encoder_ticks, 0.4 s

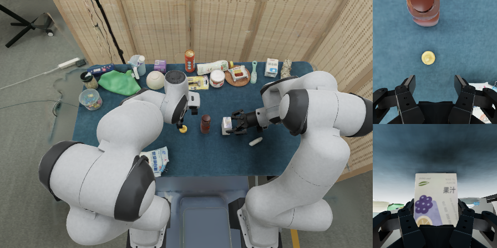R joints -10 27 0 -136 69 114 -25, 421 -142 53, -3 88 -48, -100 -2 3, 58. L joints -10 -8 -10 -150 -2 141 26, 403 102 167, 0 0 -100, -100 -2 0, 62. Camera -45 53 1088, 42 2 -91, 0 -100 -2
1932,2350,2048,499,2833,3343,1766,58,1932,1957,1937,346,2021,3658,2341,62

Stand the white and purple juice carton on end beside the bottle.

1925,2347,2050,492,2842,3333,1743,85,1932,1957,1937,346,2021,3658,2341,62
